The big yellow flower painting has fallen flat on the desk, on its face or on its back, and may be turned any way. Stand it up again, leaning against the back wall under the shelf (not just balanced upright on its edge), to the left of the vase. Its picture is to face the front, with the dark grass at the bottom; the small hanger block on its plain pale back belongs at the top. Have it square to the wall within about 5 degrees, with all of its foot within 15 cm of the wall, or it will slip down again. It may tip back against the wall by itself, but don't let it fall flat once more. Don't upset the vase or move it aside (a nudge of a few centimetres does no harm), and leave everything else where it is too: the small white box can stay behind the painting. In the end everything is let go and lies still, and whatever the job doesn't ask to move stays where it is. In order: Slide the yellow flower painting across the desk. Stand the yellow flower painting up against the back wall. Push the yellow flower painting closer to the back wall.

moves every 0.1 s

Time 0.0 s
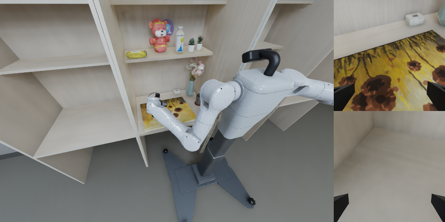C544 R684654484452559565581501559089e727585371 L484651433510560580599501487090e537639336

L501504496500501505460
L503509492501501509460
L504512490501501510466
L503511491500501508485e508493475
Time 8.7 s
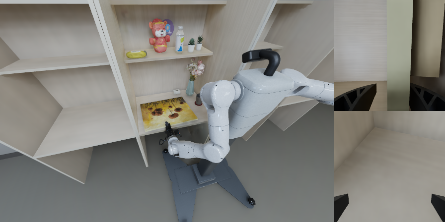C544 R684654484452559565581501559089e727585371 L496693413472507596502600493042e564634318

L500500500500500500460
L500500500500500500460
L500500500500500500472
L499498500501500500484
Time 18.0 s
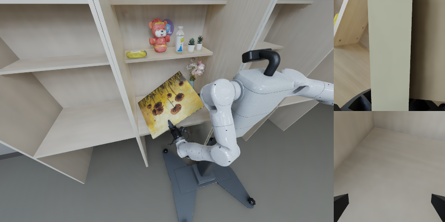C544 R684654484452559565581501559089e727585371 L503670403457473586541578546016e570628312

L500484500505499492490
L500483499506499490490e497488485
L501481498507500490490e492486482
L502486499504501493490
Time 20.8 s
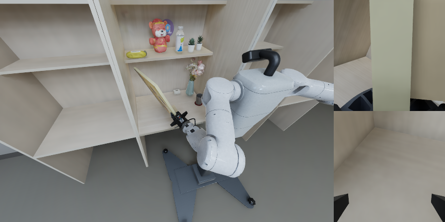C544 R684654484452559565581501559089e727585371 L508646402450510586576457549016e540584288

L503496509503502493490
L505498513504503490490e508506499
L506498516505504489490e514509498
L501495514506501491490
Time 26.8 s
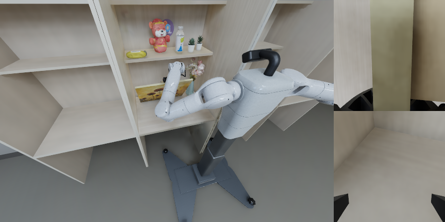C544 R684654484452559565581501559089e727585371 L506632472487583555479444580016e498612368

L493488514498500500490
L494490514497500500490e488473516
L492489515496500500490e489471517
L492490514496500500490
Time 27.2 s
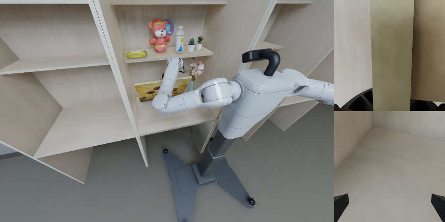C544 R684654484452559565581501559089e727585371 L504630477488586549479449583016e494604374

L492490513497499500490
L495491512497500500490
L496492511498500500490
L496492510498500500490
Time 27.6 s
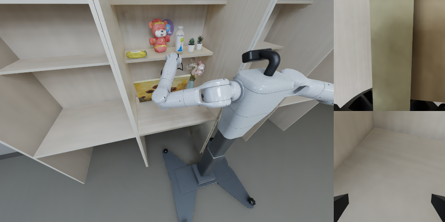C544 R684654484452559565581501559089e727585371 L503628481489589545478454586016e494598380

L497493509498501500490e498484510
L497493509499501500490
L496493507499500500490
L497494507498500499490
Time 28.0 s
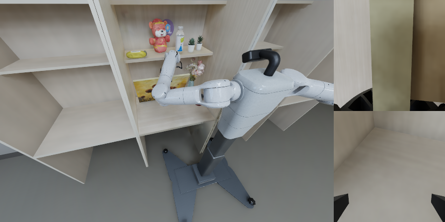C544 R684654484452559565581501559089e727585371 L501627483490590541478457588016e493594383

L498494507e498484507
L498494506499500500490e498484506
L497495505498500500490
L496494505
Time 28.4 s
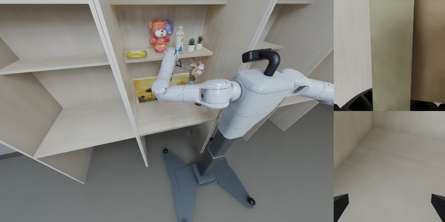C544 R684654484452559565581501559089e727585371 L501626485490592539478460589016e493589386

L498495506499500500490
L498495506498500500490e499484506
L498495506e499482505
L496494505499500500490
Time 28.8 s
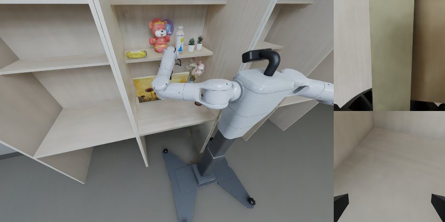C544 R684654484452559565581501559089e727585371 L500625487491593536478463590016e493585388

L496495505499500500490
L498495506499500500490
L499495505499500500490e501489506
L499496504e500490503
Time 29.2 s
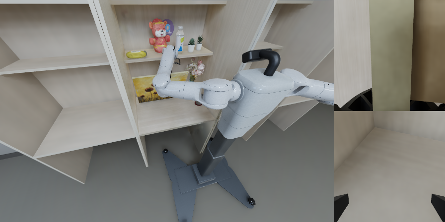C544 R684654484452559565581501559089e727585371 L500625488492594534477465591016e494583390

L498496502
L498497501
L499497501
L499497501
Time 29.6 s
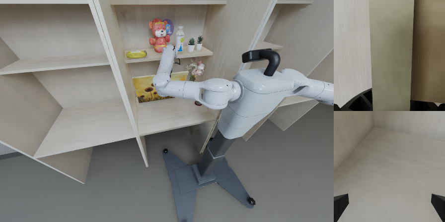C544 R684654484452559565581501559089e727585371 L499624488492594533477466591016e494582390

L500498501
L500498501
hold
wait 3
L500500501500500500540
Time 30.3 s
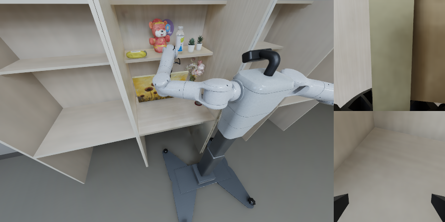C544 R684654484452559565581501559089e727585371 L499624488491594534477465591019e494582390

L499499502500500500540
L499499507505500501532
L498499512510500502512
L498502508508500502500
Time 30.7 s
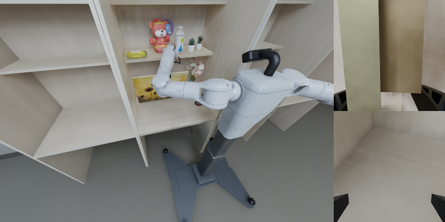C544 R684654484452559565581501559089e727585371 L498621493489589544478455587055e493583389

L498502506506500502500
L498498509508500502500
L497497510510500502500
L498499506507500502500
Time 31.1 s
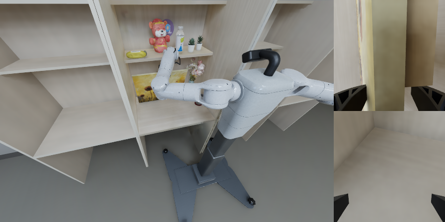C544 R684654484452559565581501559089e727585371 L497619497487582555480443580055e492585385

L499501503510500503500
L499499504516500504500
L499499496516500504500
L501497491514500504500
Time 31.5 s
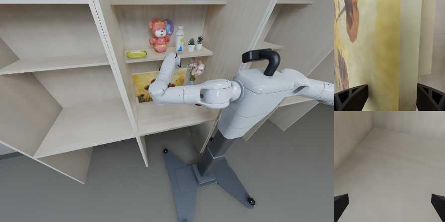C544 R684654484452559565581501559089e727585371 L497614499482566573484425564055e489588376

L501499492509500503500e497512480
L500499497510500503500e500515484
L500496502514500503500
L501502500508500502500
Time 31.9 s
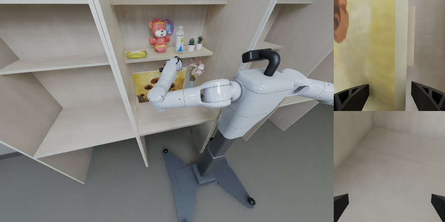C544 R684654484452559565581501559089e727585371 L497610499479550584488414549055e489592369

L499505503506500501500
L498500509510500502500
L498501510511500503500
L499504510508500502500e505517500
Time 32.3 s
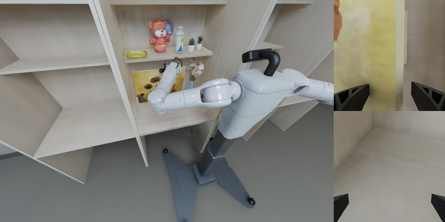C544 R684654484452559565581501559089e727585371 L495607503476536590492407535055e489595367

L498505512506501501500e506517504
L498506513506501501500
L497506513506500501500
L498505513506500501500
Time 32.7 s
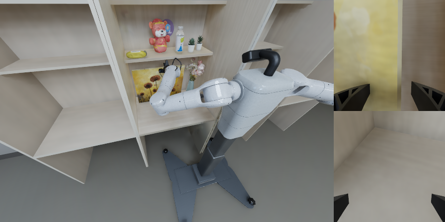C544 R684654484452559565581501559089e727585371 L494606509476524594494403524055e491600369

L498506513505500501500
L499507513504500500500
L499508514503500500500
L499509514503500501500
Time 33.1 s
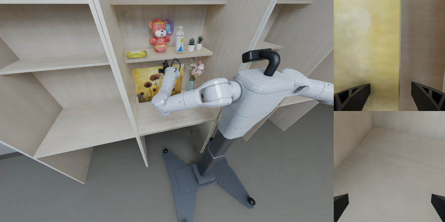C544 R684654484452559565581501559089e727585371 L492605514475516596496401516055e494603373

L499507514504500501500
L499507514504501501500
L499507512503501500500
L499508511
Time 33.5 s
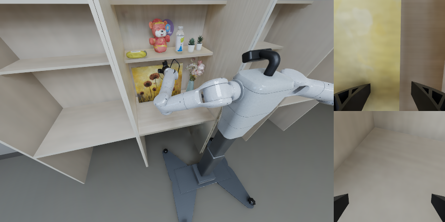C544 R684654484452559565581501559089e727585371 L491606519476510596497400509055e496606377

L500507510
L500506509
L500506508
L500507508e506506508
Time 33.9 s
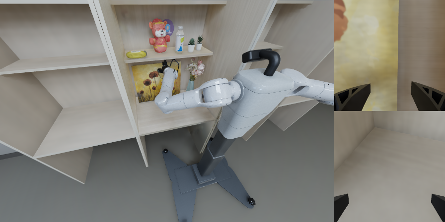C544 R684654484452559565581501559089e727585371 L490606523476509597498400509055e498606380

L500507507e506506507
L500507506
L500507506
L501506505
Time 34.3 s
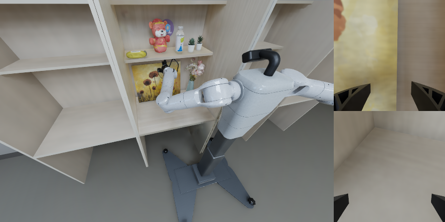C544 R684654484452559565581501559089e727585371 L489606525475509596497400509055e499608382

L501507505
L501507505
L501506505
L502506505
